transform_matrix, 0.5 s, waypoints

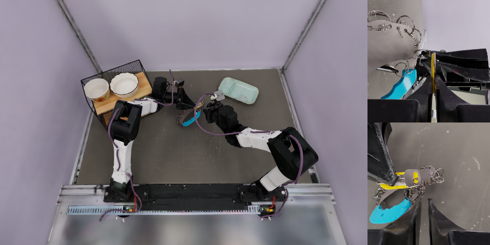R 373 -66 129, 86 44 -27, 43 -90 -12, 10. L 392 -11 139, 0 -99 -16, 2 -16 99, 4. Camera -165 16 960, 49 3 -87, 0 -100 -3
right matrix: 0.292 0.426 0.856 0.373 0.012 -0.897 0.442 -0.066 0.956 -0.118 -0.267 0.129; gripper: 0.010
left matrix: 1.000 0.015 0.004 0.392 0.007 -0.160 -0.987 -0.011 -0.014 0.987 -0.160 0.139; gripper: 0.004

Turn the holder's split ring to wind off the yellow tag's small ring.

right matrix: 0.305 0.400 0.864 0.382 -0.031 -0.903 0.429 -0.059 0.952 -0.157 -0.263 0.128
left matrix: 1.000 0.024 0.010 0.392 0.014 -0.163 -0.986 -0.011 -0.023 0.986 -0.163 0.139; gripper: 0.000
